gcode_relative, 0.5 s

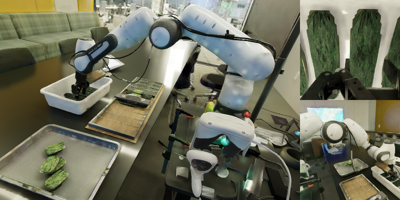R 799 30 53, 19 2 -98, -8 100 0, 59. Camera 123 716 586, 28 -82 -50, -92 -38 12

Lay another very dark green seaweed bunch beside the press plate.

G91 G1 X-0.3 Y-0.3 Z-14.7 A-0.3 B-0.1 C0.0 S57.6
